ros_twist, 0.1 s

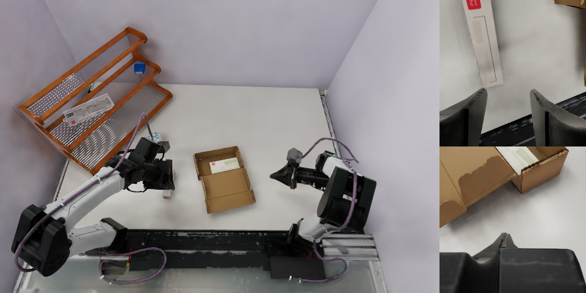R 233 -237 86, 30 91 -29, 95 -31 0, 0. L 186 149 84, 32 -38 -87, -17 -93 34, 48. Camera -184 1 969, 52 -4 -85, 0 -100 5

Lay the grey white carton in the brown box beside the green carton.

right_twist: {linear: {x: 0.000, y: 0.000, z: 0.000}, angular: {x: 0.00, y: 0.00, z: 0.00}}
right_gripper: {position: 0.000}
left_twist: {linear: {x: -0.003, y: -0.012, z: -0.015}, angular: {x: 0.52, y: -0.09, z: 0.07}}
left_gripper: {position: 0.052}
